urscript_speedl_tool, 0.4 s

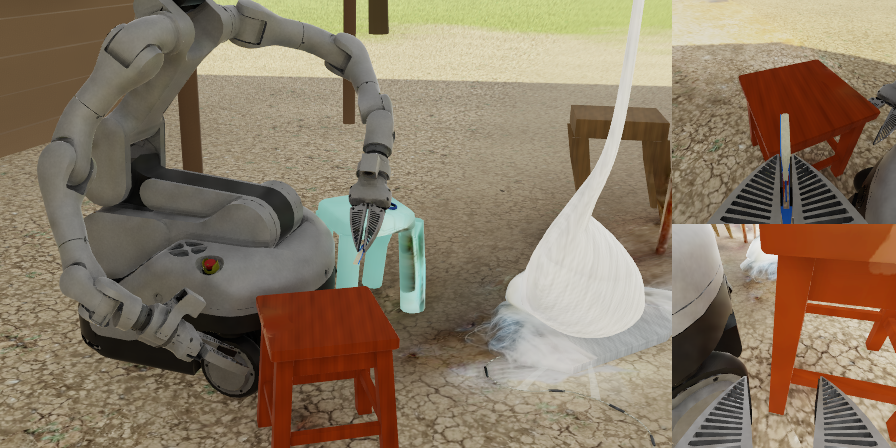R -223 869 1492, 73 60 33, 42 -1 -91, 75. L 60 654 1648, -16 66 -74, -98 -1 20, 9. Camera 1060, 0 34 94, 100 0 0

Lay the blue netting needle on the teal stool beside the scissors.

speedl(in_tool([0.000, 0.000, 0.000, 0.00, 0.00, 0.00]), a=5) # right
rq_move(95) # right
speedl(in_tool([-0.104, 0.012, -0.105, -0.05, 0.03, 0.00]), a=5) # left
rq_move(247) # left
